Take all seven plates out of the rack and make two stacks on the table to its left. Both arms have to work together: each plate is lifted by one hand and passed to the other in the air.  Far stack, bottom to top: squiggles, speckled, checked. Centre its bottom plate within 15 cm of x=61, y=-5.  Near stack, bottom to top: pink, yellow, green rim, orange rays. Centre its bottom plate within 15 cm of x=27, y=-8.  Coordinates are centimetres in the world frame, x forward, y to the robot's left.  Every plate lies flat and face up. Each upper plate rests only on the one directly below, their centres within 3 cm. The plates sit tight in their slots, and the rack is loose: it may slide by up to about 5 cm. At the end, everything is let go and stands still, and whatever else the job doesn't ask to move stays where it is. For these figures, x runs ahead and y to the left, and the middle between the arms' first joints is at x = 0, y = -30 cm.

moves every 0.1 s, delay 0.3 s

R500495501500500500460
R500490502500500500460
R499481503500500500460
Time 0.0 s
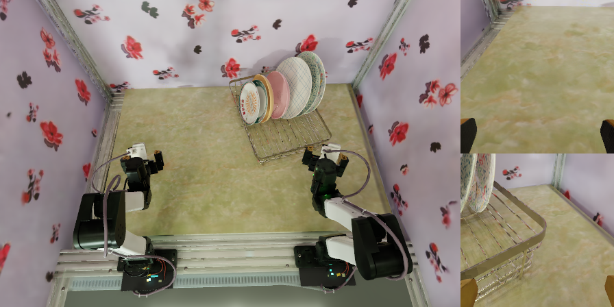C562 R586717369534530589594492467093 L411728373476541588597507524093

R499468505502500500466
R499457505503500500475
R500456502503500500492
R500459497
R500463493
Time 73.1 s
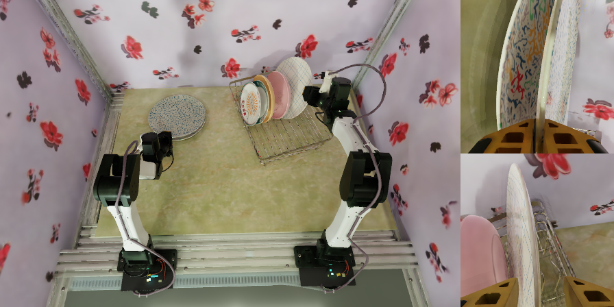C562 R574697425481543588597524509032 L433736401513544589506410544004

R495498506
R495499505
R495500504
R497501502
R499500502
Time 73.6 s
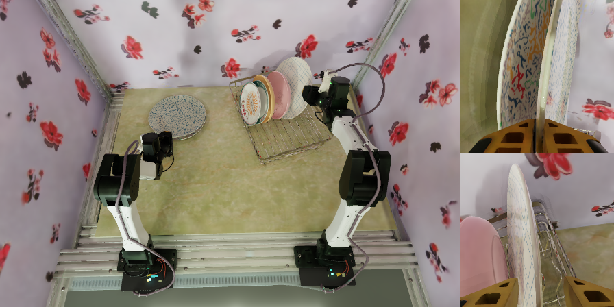C562 R574697426480543588597524509032 L433736401513544589505410544004

hold
R501498501
hold
hold
hold
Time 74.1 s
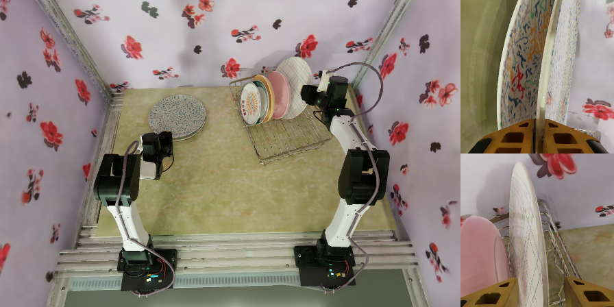C562 R572697427480543588596524510032 L433736401513544589505410543004

R501500500500500500468 L500501500499500500514
R502501500500500500468 L500501500499500500513
R502501500500500500488 L500503500494500501510
L500504500489500502500
R501492500501500501500 L500504500484500503500
R501485501501500500500 L500497503483500503500
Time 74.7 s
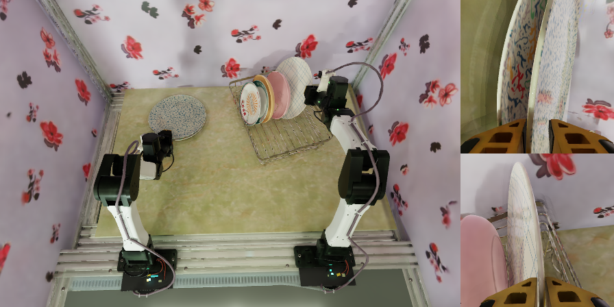C562 R573698427480543588597522511004 L433736401513544589505410543016

R502475501501500499496 L500498499480500504500
R503466501502500498496 L500499495479500504500
R508457504503500498496 L499499493478501505500
R511449506505500499496 L499500491478501505500
R514444508505500500496 L498499486483501504500
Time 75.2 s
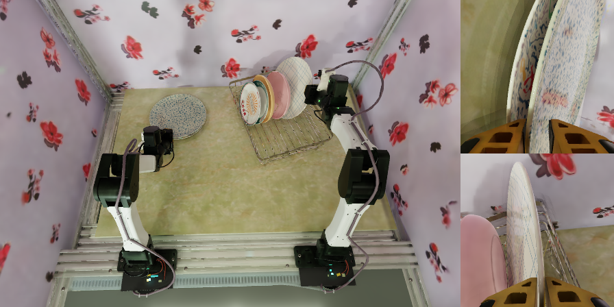C562 R573697427481545587597521511004 L433738403512556582506417555016

R516445506505500502496 L498498483488501504500
R518449502503499502496 L497497480492501503500
R517454499 L496497477493502503500
R520457493500499503496 L496498473495502503500
R522459487500499504496 L495499471495501502500
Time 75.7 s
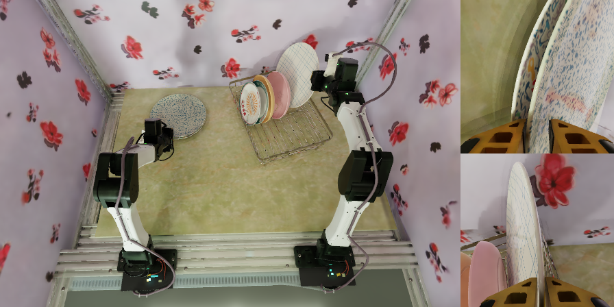C562 R577681431483544588598518510004 L433739402510570571507429570016

R518468486500498504496 L495498477496501502500
R521473481500498506496 L495489482498501502500
R524476478499499508496 L496482483
R527474473499499510496 L496478481
R520471477502499509496 L496482483498502502500
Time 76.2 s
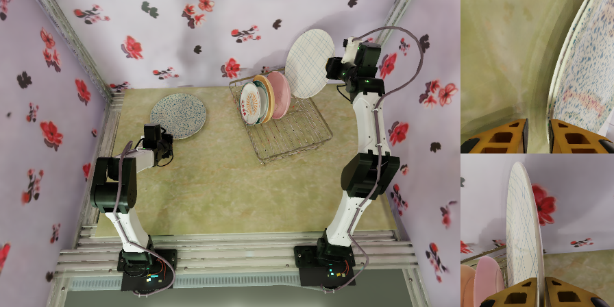C562 R586668430484544588598521508004 L433741395510573568508432573016

R518464474504499510496 L497481480497502502500
R515460470504499512496 L499479476496503502500
R517453463504499513497 L500474472496503501500
R511451467506499511496 L500478476496503501500
R506447463507500512496 L503475476496504501500
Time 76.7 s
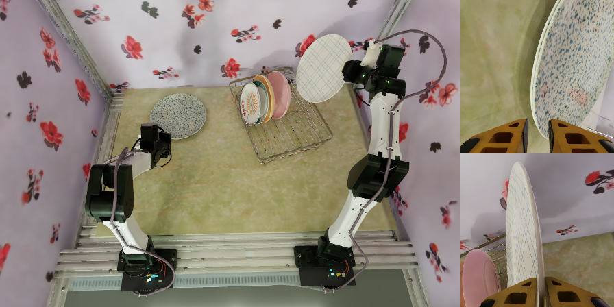C562 R598669424483549585596529503004 L433734393510570570508429570016

R497445459506500514496 L506474473496505500500
R493443454506500516496 L509467471496506500500
R479447458505500517496 L513460470499507500500
R470454464504501517496 L517460469499509500500
R461464470502502517496 L519462470499509499500
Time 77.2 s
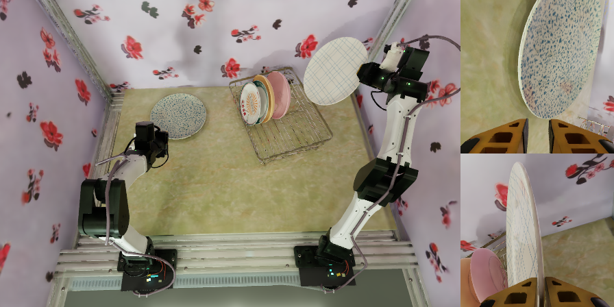C562 R607664416480550584591541497004 L433722388511568572509427568016

R452477476500501517497 L520463470500510499500
R446485482499501516496 L523462472501510499500
R446488486500503514496 L525459473502511499500
R452485487502505512496 L526458474504511499500
R456481489505507510496 L526458475505511499500
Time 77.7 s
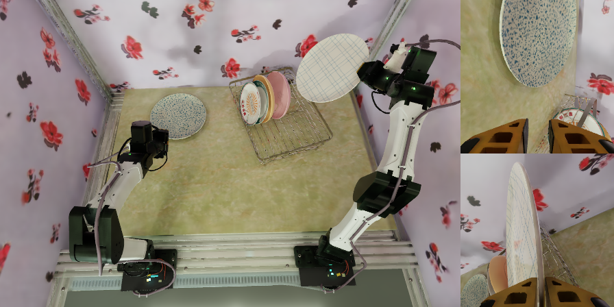C562 R597656407475547585583556493004 L439708380516564575512423563016

R459476490507508509496 L526459474505511499500
R473472492509507506496 L519468480503509500500
R473472490509507507496 L519468479503509499500
R472474489509508508496 L521467477504510499500
R465478486509508509496 L526463473506511499500
